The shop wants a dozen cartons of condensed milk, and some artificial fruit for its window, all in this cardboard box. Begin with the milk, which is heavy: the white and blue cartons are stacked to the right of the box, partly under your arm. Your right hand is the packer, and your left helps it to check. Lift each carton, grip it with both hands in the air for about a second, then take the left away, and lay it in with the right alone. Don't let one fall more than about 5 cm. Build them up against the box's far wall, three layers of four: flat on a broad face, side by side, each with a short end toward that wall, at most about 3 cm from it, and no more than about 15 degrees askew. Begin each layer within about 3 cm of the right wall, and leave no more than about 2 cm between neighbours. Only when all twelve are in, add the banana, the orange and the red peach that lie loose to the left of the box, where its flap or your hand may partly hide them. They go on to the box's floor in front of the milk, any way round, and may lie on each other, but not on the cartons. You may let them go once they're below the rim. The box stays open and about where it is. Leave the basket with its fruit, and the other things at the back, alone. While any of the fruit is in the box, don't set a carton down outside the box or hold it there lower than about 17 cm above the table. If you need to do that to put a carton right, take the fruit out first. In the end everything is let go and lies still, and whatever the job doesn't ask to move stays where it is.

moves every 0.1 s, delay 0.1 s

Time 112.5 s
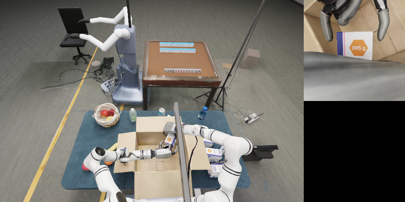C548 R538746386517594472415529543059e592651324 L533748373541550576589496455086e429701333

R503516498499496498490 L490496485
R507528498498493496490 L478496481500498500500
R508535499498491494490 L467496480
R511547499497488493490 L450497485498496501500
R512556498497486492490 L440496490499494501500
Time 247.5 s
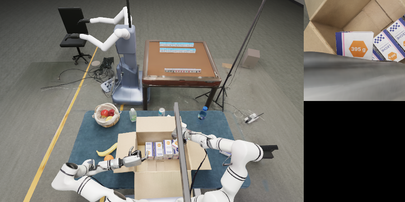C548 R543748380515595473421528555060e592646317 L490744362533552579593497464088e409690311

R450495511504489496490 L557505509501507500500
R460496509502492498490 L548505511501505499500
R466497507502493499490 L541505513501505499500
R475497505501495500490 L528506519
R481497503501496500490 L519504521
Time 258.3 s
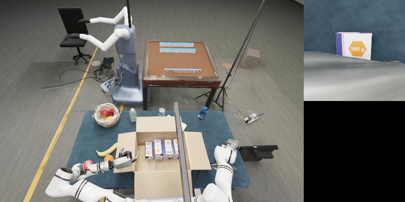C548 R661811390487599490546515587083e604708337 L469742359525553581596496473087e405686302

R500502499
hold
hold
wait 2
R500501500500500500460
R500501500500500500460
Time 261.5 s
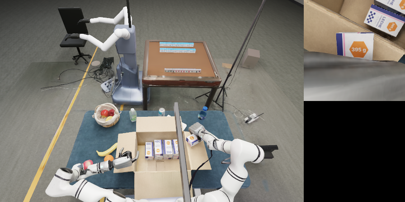C548 R574750386504596474449525582060e592644315 L469742359525553581596496473087e405686302

R431492501500482498490
R431492501500482499490 L508501502
R431493500500482499490 L516502503500502500500
R433493499501482499490 L531503506501505500500
R436494499501483499490 L540504508501507500500
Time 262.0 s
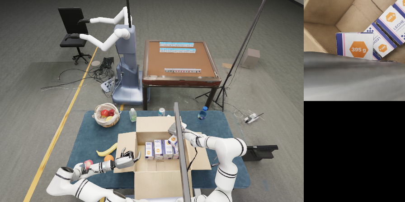C548 R541748385515596475427528562060e578644319 L475743360527553581595497470087e406688306

R444494500501486499490 L551506510501508499500
R450495500501487499490 L557507512502509499500
R459496499500490499490 L554506513502508499500
R466496500501491500490 L546506514501506500500
R474495500501493500490 L532506519501504500500
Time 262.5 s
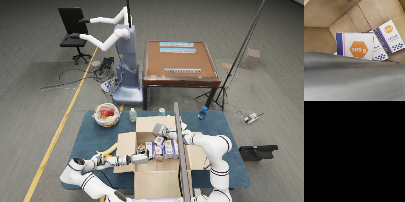C548 R518747384522595479416530546060e568646322 L501746366539551577590496457088e413695318

R481496501501495500490 L521505522
R490497502 L512503519
R494496501 L509501513
R496496502 L504500508
R497496502 L501500504
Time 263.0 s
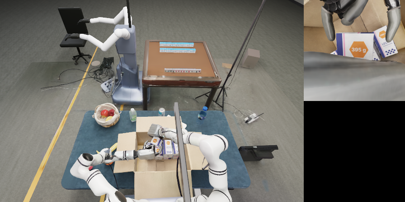C548 R514747384523595479415530543060e566647323 L507748373540550577589497455088e418699324

R497496502
R497496503
R497496502
R498497502
hold
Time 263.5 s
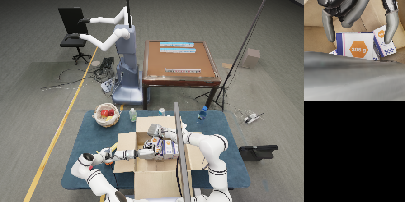C548 R514747384523595480415530543060e566647323 L507748373540550577589497455088e418699324

hold
hold
hold
L500500500500500500460
L500500500500500500460
L500500500500500500478
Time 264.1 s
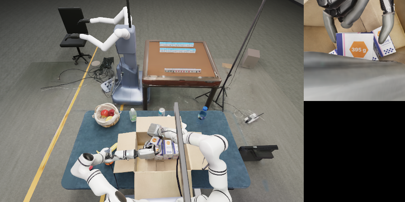C548 R513746384523595481414529542060e566647323 L507748373540550577589497455059e418699325

L500500500500500500494
L500500500500500500494
L500500500500500500494
L500500500500500500504
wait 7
L500500499500500500540
L500500499500500500540
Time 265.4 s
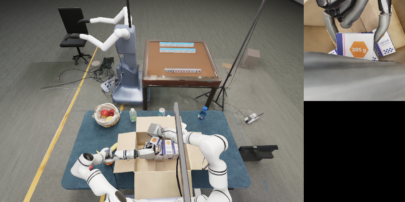C548 R513746384523595481414529543060e566647323 L507748373540550577589497455067e418699324

L499500498500500500521
L498499496500500500507
L494498488
L490498482
L480498477497497502500
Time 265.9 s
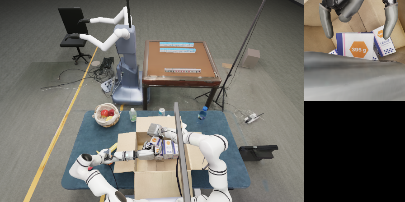C548 R514746384523595480414530543060e566647323 L505747370540550577589497455087e416696321

L471496475494494503500
R496508500500497500490 L460496487488486506500
R493515500499494499490 L453496501484480508500
R487529498499489498490 L451496509481478508500
R482537498499484497490 L451497511481478507500
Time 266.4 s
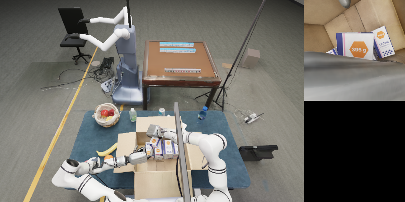C548 R511752385526595483412531535060e566653329 L486744365516569570598498479087e410679308

R478546497498482497490 L454496511482479505500
R477550499498481497490 L456496510482479504500
R479548499498482497490 L462496508485482503500
R482544498498484497490 L467496508488485502500
R486537500499489498490 L474497506490488501500
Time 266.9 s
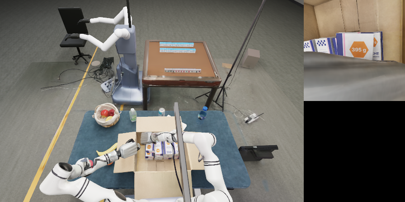C548 R500775386536593492407537505060e567674342 L466742369492588547599502513087e414661298

R489534501499492498490 L479497505492490500500
R494528501499495498490 L486498503494493500500
R497523499 L489499502496495500500
R498516498 L494500501498497500500
R498511499 L496500501
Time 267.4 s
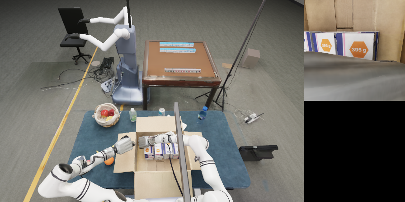C548 R498787387539592493408539499060e565689345 L459741371488592537597503524087e417656295

R498505500
R499502499
R500502498
R500502498
R500502498
R500502498
R500502498
R501501499
R501501498500499499537 L495503501498497500480
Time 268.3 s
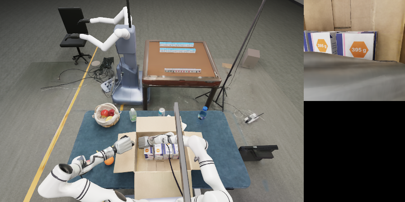C548 R497789387538592493408538499060e564691345 L459742371488592537597503525087e417655295

R500500498500499499537 L491506502496494500480
R500498499500499499523 L483510504494490499492
R499495499499500500506 L478513505492487498500
R499486500 L470517507489482497500
R498478500 L465520508487479497500
